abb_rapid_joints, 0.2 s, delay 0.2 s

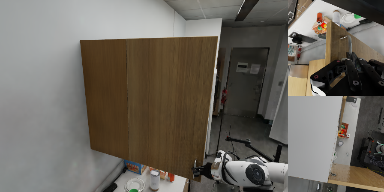R joints -27 -63 68 -107 6 99 71, 292 414 589, 69 -44 -58, 54 84 1, 9. Camera 137 1158 1195, 52 -81 -27, -84 -54 0
MoveAbsJ [-27.2,-63.0,68.3,-106.6,6.1,99.4,70.7], vmax, fine, tool0;
g_MoveTo 9.1;

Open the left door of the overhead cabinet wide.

MoveAbsJ [-30.0,-63.4,69.6,-103.8,6.1,96.3,72.2], vmax, fine, tool0;
g_MoveTo 0.0;
